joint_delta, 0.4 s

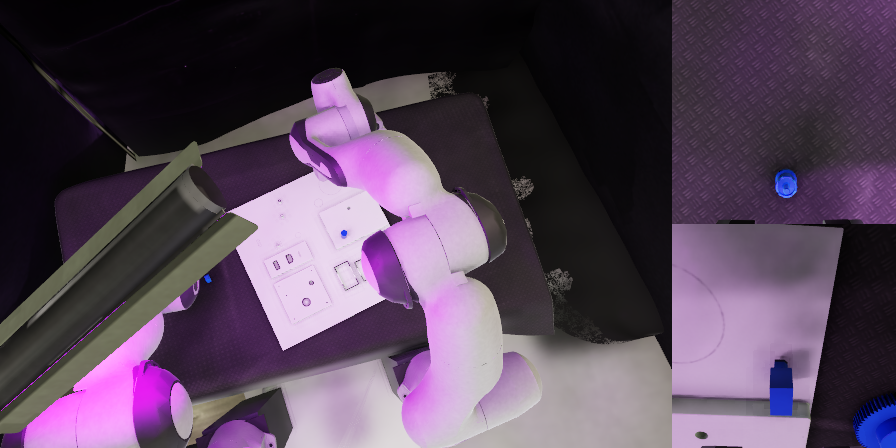R joints 3 39 -1 -100 -4 106 40, 544 -238 78, -52 -9 -85, 18 -98 0, 30. L joints 2 16 -7 -144 5 160 29, 461 210 74, -1 -1 -100, 13 -99 0, 27. Camera 194 -61 1257, 20 -7 -98, -32 -95 0

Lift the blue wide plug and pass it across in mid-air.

R501519499503501517498502 L500500500500500500500502
